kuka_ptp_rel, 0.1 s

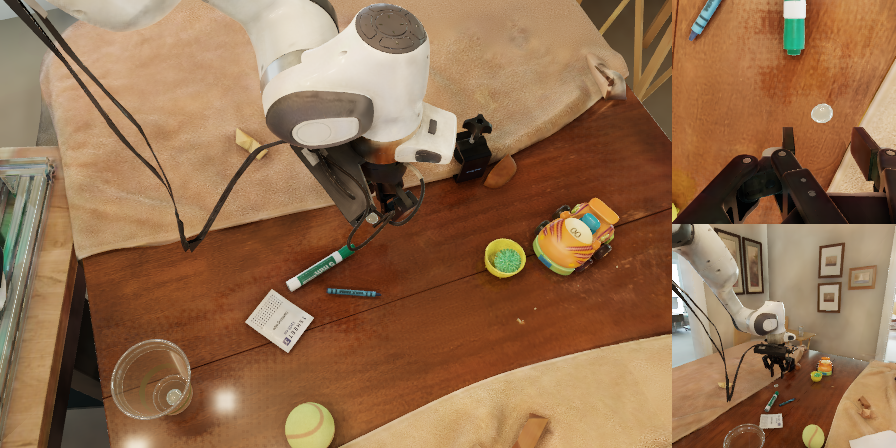R joints 13 32 -5 -111 3 144 -24, 625 93 61, 3 0 -100, -51 86 -2, 46. Camera 534 -313 785, 3 46 -89, 100 -6 0

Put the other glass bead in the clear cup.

PTP_REL {A1 -0.02, A2 0.05, A3 0.03, A4 0.08, A5 -0.04, A6 -0.07, A7 0.10}
GRIP(46.6)
